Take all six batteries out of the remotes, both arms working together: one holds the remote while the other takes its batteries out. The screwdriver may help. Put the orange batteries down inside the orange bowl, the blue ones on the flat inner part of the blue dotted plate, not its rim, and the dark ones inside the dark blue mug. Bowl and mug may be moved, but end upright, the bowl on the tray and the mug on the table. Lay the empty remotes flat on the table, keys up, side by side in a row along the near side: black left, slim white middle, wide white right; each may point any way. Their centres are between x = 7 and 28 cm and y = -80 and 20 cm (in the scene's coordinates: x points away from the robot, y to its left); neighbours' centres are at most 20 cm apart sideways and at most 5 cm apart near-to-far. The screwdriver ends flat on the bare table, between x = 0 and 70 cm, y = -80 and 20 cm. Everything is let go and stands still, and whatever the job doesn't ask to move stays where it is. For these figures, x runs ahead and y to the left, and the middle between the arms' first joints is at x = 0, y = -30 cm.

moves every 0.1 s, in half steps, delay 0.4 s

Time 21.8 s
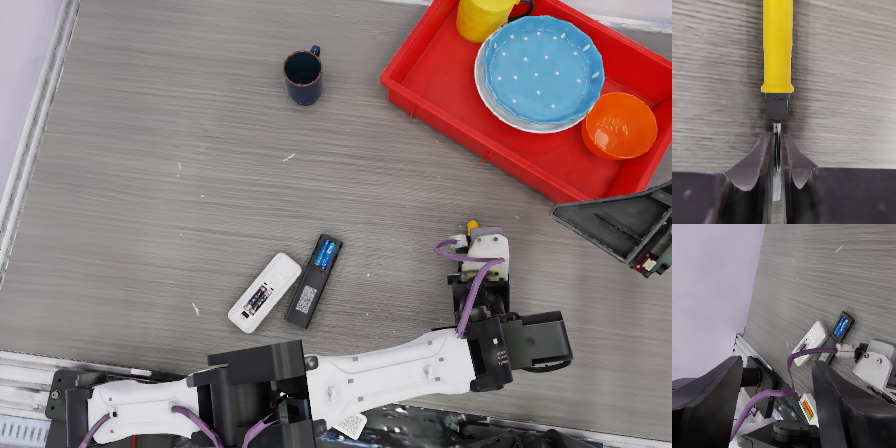C577 R561613282428530562550585517044 L560688271517571569597475502003

L492508493495502504498
L492508493495502504498
L494508494495502504498
L494506494
L494506494
L494506494
L496506495
L496506495
L496506495
L496506495
L496504495
L496504495
L496506495
L496506495
L496506495
L497500496
L501492498
L498474499
L499454497
L498426504501506498498
L500398509502508492498
L499370518504516484498
L496342525506520476498
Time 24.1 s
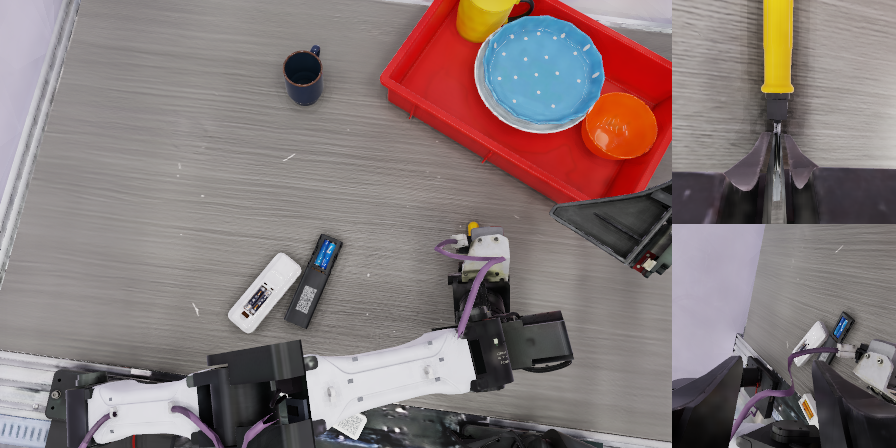C577 R561613282428530562550585517044 L559688270516572567597476502003

L504348534510514473498
L526356544516504466498
L538348548519506460498
L533370540519504465498
L517348544521510461498
